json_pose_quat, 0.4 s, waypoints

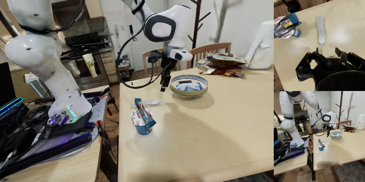R 483 -26 104, -26 6 -96, 31 95 -2, 72. Camera 313 -495 417, 5 84 -54, 97 -17 -17
{"arm": {"position": [0.483, -0.026, 0.104], "rotation": [0.132, -0.159, -0.978, -0.011], "gripper": 0.072}}

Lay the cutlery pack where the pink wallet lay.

{"arm": {"position": [0.413, -0.029, 0.096], "rotation": [0.086, -0.128, -0.988, -0.009]}}
